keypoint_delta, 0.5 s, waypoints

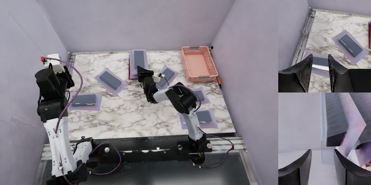R 14 838 652, -11 3 99, 2 100 -3, 43. L -338 590 419, -22 30 93, 97 -1 23, 29. Camera 959, 1 87 49, 100 -1 0

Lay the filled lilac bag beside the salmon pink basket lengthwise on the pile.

R500500500501493500500502500 L536536503519493504510477513
